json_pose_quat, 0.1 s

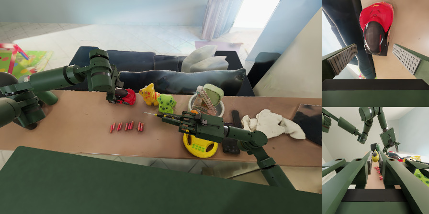R 383 31 209, 11 99 0, 98 -11 -17, 14. L 569 333 101, 33 21 -92, -94 3 -33, 85. Base. Head 8 57. Camera 118 12 698, 54 8 -84, 15 -99 0
{"right": {"position": [0.383, 0.031, 0.209], "rotation": [0.515, -0.565, -0.425, -0.484], "gripper": 0.014}, "left": {"position": [0.569, 0.333, 0.101], "rotation": [0.195, -0.694, 0.692, -0.043], "gripper": 0.085}, "base": [0.000, 0.000, 0.000], "head": [0.148, 0.998]}

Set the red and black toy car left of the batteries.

{"right": {"rotation": [0.516, -0.565, -0.426, -0.483], "gripper": 0.000}, "left": {"position": [0.571, 0.332, 0.098], "rotation": [0.194, -0.694, 0.692, -0.045]}, "head": [0.147, 0.996]}
